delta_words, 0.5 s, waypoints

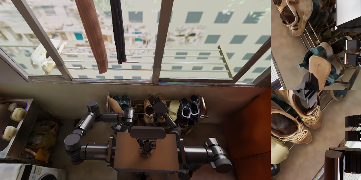R 151 1124 570, -5 85 52, 9 52 -85, 72, tips -59 -51 145, -78 -132 144, -55 -152 142, -5 -90 65. L -143 1218 447, 13 20 97, 5 98 -21, 72, tips -59 72 136, -72 152 129, -50 178 130, -11 105 33. Camera 1354, -1 84 54, 100 2 0

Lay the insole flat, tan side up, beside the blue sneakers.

R open 2t500500500i500500500m500500500r500500500 L right 1 down 17 away 16 tipleft 1 close 20t501510493i507484495m509481498r500500499
